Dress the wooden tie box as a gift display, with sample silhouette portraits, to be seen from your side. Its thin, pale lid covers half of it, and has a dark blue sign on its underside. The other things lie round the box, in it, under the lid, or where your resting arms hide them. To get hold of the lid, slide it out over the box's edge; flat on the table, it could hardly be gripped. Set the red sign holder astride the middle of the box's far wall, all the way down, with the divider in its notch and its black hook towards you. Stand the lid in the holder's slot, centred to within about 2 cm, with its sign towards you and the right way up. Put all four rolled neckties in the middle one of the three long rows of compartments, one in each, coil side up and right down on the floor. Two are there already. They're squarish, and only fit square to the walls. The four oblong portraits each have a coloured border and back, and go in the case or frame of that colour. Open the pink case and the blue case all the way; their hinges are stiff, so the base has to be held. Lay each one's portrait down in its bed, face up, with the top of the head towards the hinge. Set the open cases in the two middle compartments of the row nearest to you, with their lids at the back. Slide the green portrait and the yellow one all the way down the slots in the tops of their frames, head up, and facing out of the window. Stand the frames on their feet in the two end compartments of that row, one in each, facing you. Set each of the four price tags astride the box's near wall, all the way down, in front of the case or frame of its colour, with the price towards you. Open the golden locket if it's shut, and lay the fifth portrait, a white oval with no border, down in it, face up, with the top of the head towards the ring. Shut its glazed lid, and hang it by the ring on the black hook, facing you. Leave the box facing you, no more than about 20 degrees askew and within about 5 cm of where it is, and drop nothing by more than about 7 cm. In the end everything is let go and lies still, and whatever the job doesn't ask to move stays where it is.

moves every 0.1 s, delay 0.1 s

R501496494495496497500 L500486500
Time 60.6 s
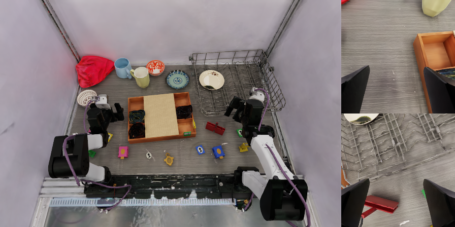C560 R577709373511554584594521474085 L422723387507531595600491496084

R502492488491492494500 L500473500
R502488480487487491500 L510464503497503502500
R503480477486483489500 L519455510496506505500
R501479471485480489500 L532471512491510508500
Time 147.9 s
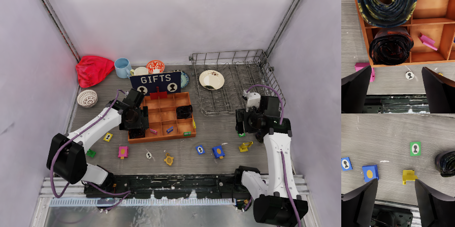C560 R577699347491582557598499518058 L456719355502594534600495506078

L488501507508496506500
L488499507508496506500
L488499506507497506500
L487500505507497506500
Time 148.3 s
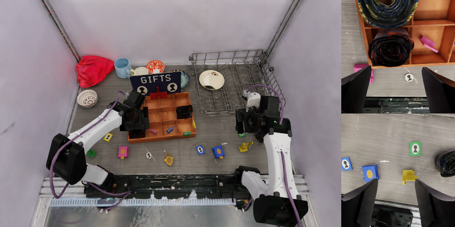C560 R577699347491582557598499518058 L456721355501594535600496508078

L487500505506497507500
L488499505506497506500
L491499505505498505500
L494500504503499504500
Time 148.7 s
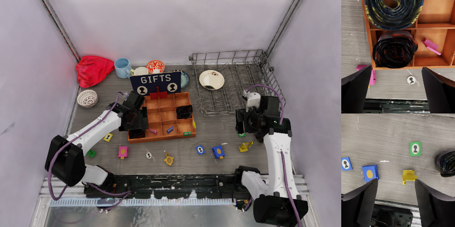C560 R577699347491582557598499518058 L454720356498592539600498509078

L496500502501499503500
L498500501
hold
hold
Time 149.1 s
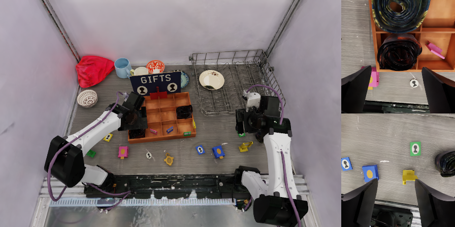C560 R577699347491582557598499518058 L452720357495591541599501511078

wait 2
L501509503
L501516506
L501516506
L500519505
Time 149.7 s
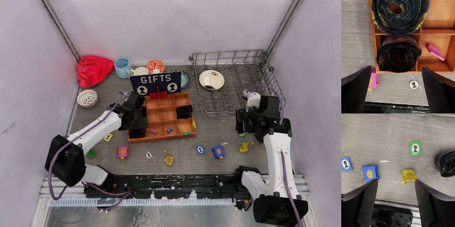C560 R577699347491582557598499518058 L453722358495591541599501511078

L500519503
L500516502
L499516501
L499514501
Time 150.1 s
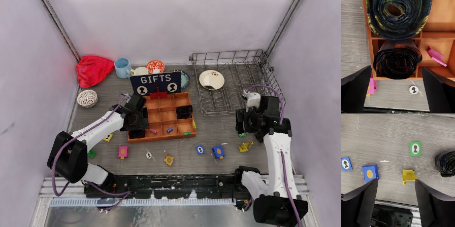C560 R577699347491582557598499518058 L453725359494591541599501511078

L499514501
L499516500
L499516500
L498516499
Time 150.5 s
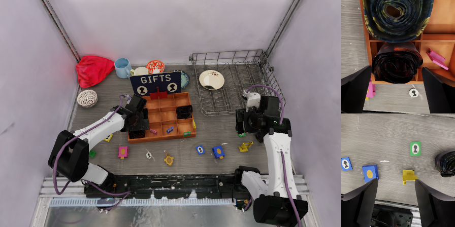C560 R577699347491582557598499518058 L453728359495591542599501511078

L499513499
L499510499
L499507500
L499507499
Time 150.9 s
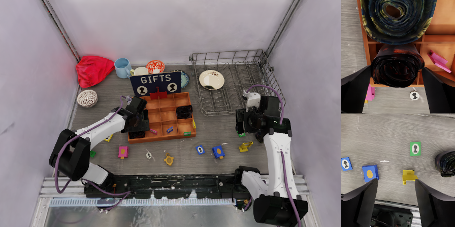C560 R577699347491582557598499518058 L453730359495591542599501511078

L498507499
L498507498
L498505498
L499503498
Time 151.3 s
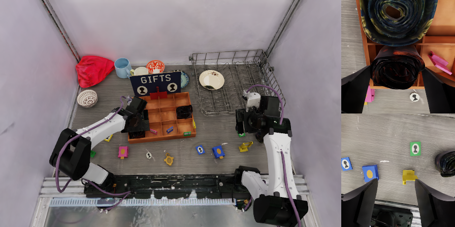C560 R577699347491582557598499518058 L453731359494591541599501511079

hold
hold
hold
L500500500500500499495
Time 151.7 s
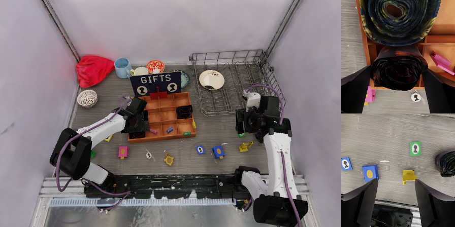C560 R577699347491582557598499518058 L453732359494591541599502510079

L500500500500500499495
L500500500500499499491
L501499500500499499491
L502499500500499499491
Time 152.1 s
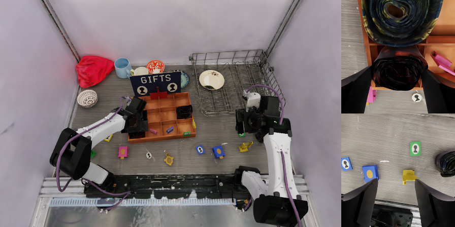C560 R577699347491582557598499518058 L452732359494591540599502510072

L502499500501500499491
L502499500501500500491
L502499500501500500495
L501499500501500500495
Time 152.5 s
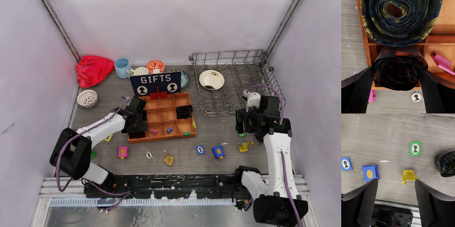C560 R577699347491582557598499518058 L453732359495591540599501510069

L500499500501499500495
L500499501501499500506
hold
hold
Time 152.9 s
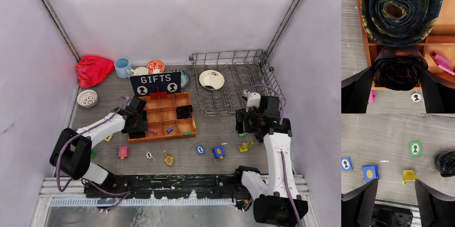C560 R577699347491582557598499518058 L453732359495591540599501510069

L500488500
L499478500
L499467500
L500457501
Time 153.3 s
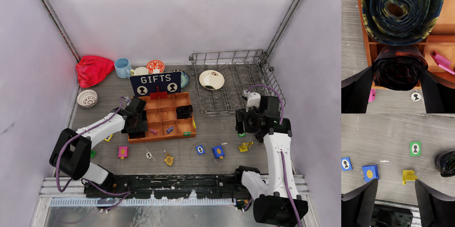C560 R577699347491582557598499518058 L452731358495592540599501511069

L501451502
L499451500
L498454497
L498454497
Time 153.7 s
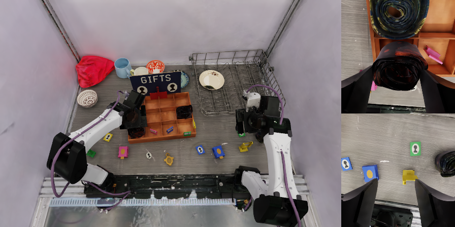C560 R577699347491582557598499518058 L453720359495591541599500512069

L503457502
L507460506
L515473517
L521487525498501502500
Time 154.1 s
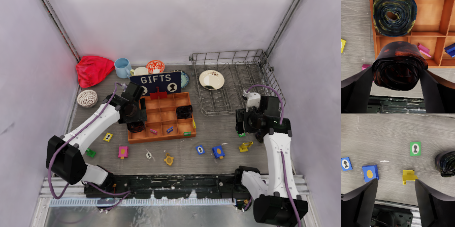C560 R577699347491582557598499518058 L455708362497590543599498511069

L523500530497501503500
L525504532497501503500
L527502533
L526500532
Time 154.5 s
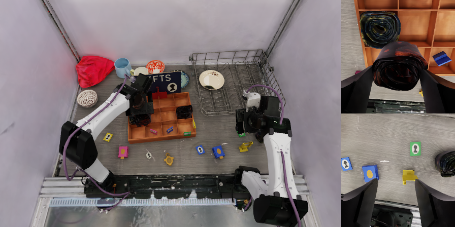C560 R577699347491582557598499518058 L463709371496592540599500511069

L523501527
L519501523
L516500519
L510497514
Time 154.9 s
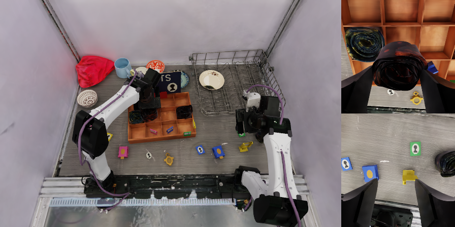C560 R577699347491582557598499518058 L470712379496592539599500510069

L505495509
L502493505
L501497505
L501501505
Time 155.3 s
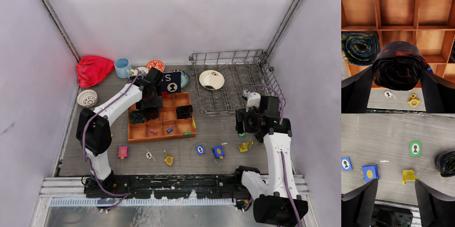C560 R577699347491582557598499518058 L471713380496592539599500511069

L501504505
L501504505
L500507503
L499510502
L499512501
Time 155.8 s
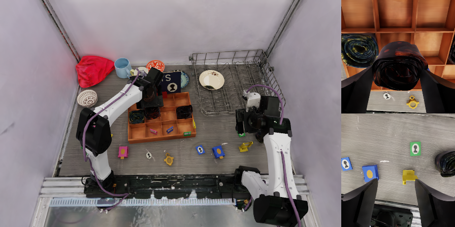C560 R577699347491582557598499518058 L472713381497591540599499511069

L499513501
L500509502
L500505503
L500503503
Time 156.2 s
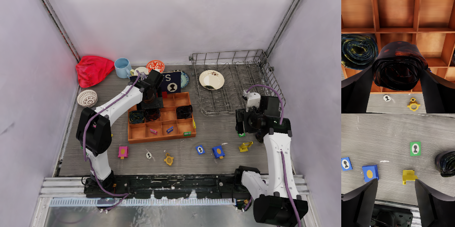C560 R577699347491582557598499518058 L472716381496592540599499511069

L500503502
L499503502
L499503502
L499503501
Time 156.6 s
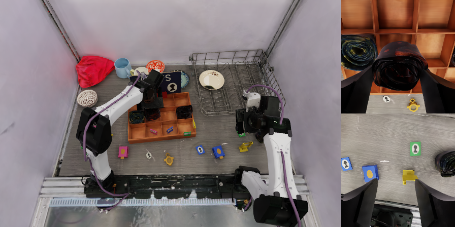C560 R577699347491582557598499518058 L472716381496591540599499511069

hold
hold
L500498501
L500498501
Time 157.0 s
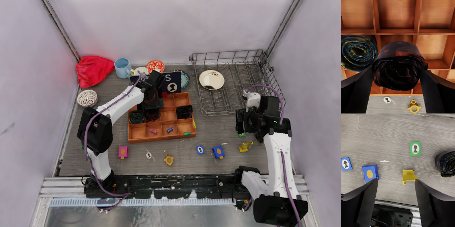C560 R577699347491582557598499518058 L472717381495592540599501511069

L500498501
L501498501
L500498501
L501498501
L501498501
L500502501
L499507502
L499509502
L499512501499501499500
L498515499
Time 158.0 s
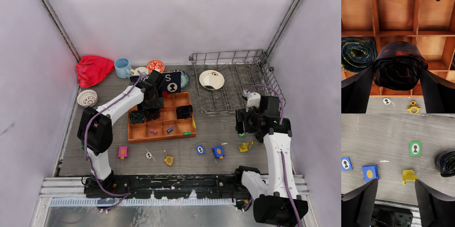C560 R577699347491582557598499518058 L472717382495591541599500511069

L497517497
L498521496
L498524497
L499525497
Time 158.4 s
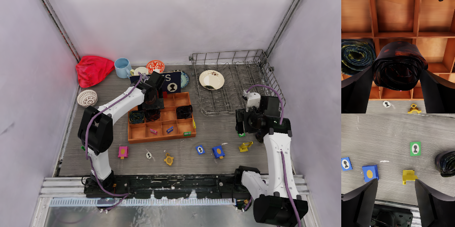C560 R577699347491582557598499518058 L472720382495591541599501510069

L499524498
L500522498
L499516499
L499514498
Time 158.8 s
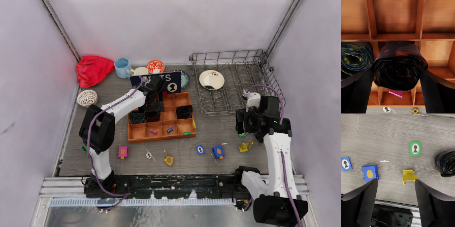C560 R577699347491582557598499518058 L472725382495591541600501510069

L499514498
L499516497
L499517497
L499514497
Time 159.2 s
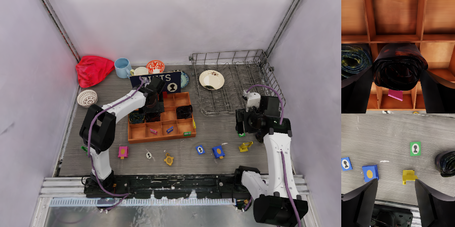C560 R577699347491582557598499518058 L472728382495591541600501510069

L499511497
L499509497
L499508497
L499507497
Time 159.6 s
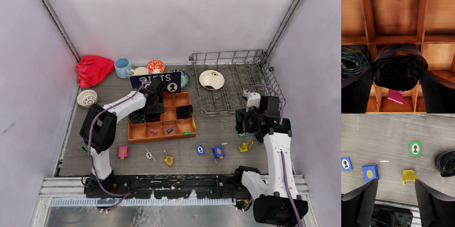C560 R577699347491582557598499518058 L472729382495591541600501510069

L500504498
L500502498
hold
hold
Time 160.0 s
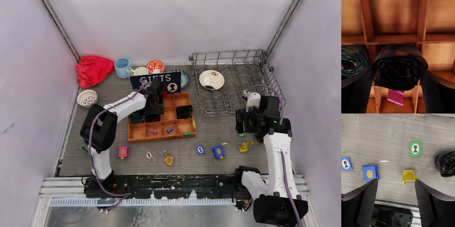C560 R577699347491582557598499518058 L472731382496591540600501509069

hold
hold
L499500500500500500514
L499500499500500500514
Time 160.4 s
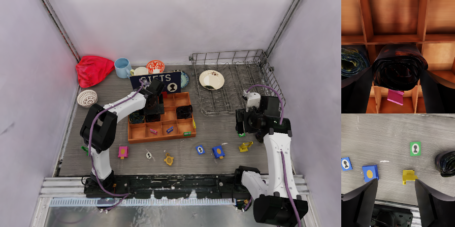C560 R577699347491582557598499518058 L472731382496592540600500509070

L499500500500500500511
hold
hold
hold
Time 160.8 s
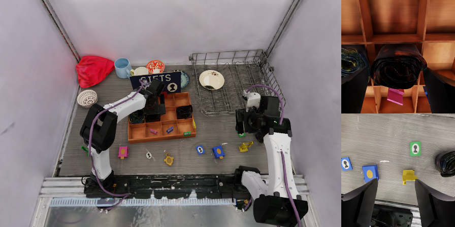C560 R577699347491582557598499518058 L472731381497592540600500509082

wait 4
L500494501
L501489501
L501477500
L502466498
L505463488499508501500
L507465477497515501500
L507472466495522502500
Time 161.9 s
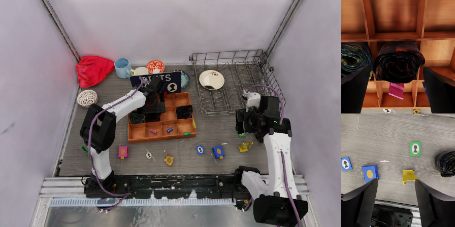C560 R577699347491582557598499518058 L472727381496592538600501507082

L509477460493526501500
L509483458492528501495
L506490455491528501495
L503493465493521501491
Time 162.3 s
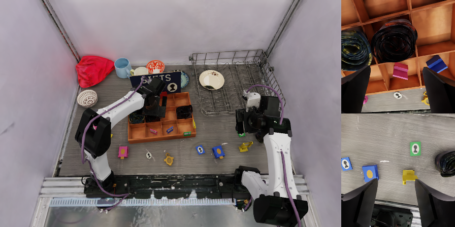C560 R577699347491582557598499518058 L473722373502594534599503486080

L503494467494520500491
L504494471495518499491
L504495471495518499491
L504494477496514499491
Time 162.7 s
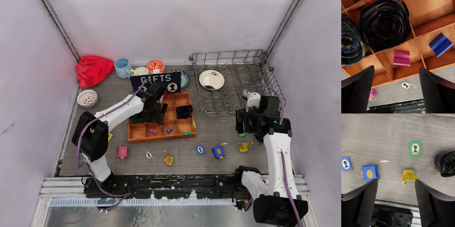C560 R577699347491582557598499518058 L473723365506596527595503468068

L504497483497509499491
L503500488498506499491
L502502489499504499492
L504503491499504498495
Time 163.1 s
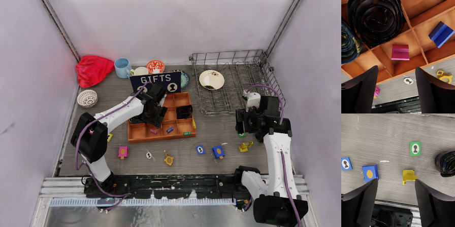C560 R577699347491582557598499518058 L473724362508597524592502461055

L506502494501503498500
L508502496501503497500
L508500496501503497500
L507498496501502497500
